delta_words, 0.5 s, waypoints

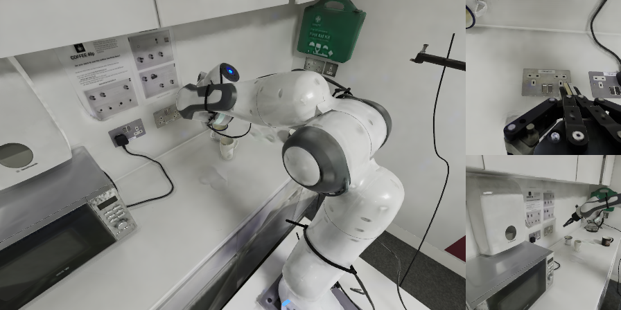R -201 480 788, -57 69 45, -63 0 -78, 0. Camera 770, 0 67 74, 100 1 0

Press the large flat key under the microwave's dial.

R right 6 down 2 near 5 tipaway 0 open 1
